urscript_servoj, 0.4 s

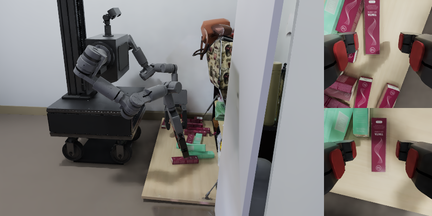R joints 146 -92 23 62 -141 79 40, 488 -139 86, 25 8 -96, 26 -97 -1, 106. L joints -115 -71 144 -101 -37 84 17, 420 217 89, 6 -27 -96, -97 -24 1, 106. Camera 516 -1777 973, -10 93 -34, 99 10 0
servoj([2.5396, -1.5970, 0.4099, 1.0799, -2.4578, 1.3873, 0.7048]) # right
rq_move(0) # right
servoj([-1.9993, -1.2341, 2.5142, -1.7559, -0.6477, 1.4747, 0.3048]) # left
rq_move(0) # left

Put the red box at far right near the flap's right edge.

servoj([2.5131, -1.6128, 0.3963, 0.9598, -2.4699, 1.2842, 0.6623]) # right
servoj([-2.0074, -1.2439, 2.5174, -1.7488, -0.6494, 1.4836, 0.2980]) # left
